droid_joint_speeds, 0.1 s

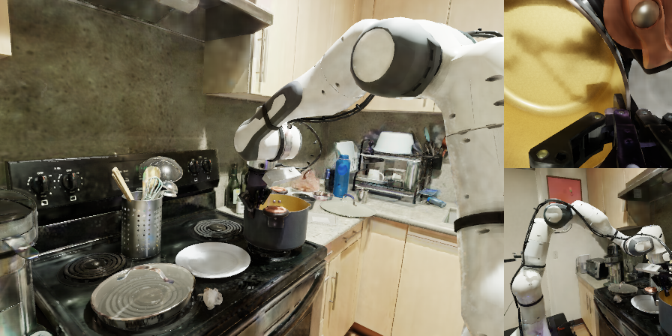R joints -10 17 -15 -109 5 137 -21, 607 -282 137, 17 -10 -98, 15 99 -7, 4. Camera 86 464 441, 57 -80 -17, -81 -59 6

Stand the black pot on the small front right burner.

[-0.01, 0.02, 0.00, -0.01, 0.01, 0.03, -0.01, 1.00]
